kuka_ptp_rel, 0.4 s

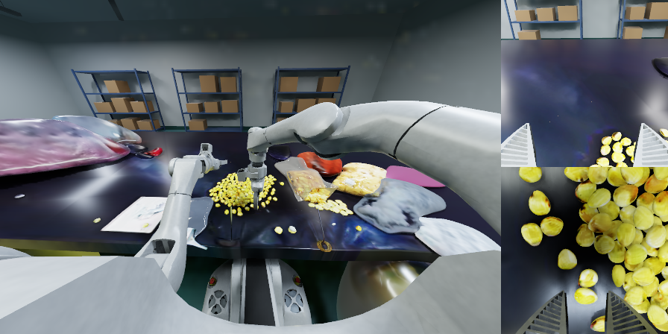R joints 13 10 -137 -42 69 -44 56, 325 -10 29, 0 0 -100, 98 -18 0, 45. L joints 63 1 0 -108 0 62 -1, 521 230 189, 92 -1 -40, -1 -100 -1, 119. Base. Camera -244 24 566, 88 -1 -48, -1 -100 -1

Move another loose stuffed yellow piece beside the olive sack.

R: PTP_REL {A1 -1.67, A2 0.46, A3 -0.29, A4 1.36, A5 -0.42, A6 0.56, A7 -0.42}
R: GRIP(40.1)
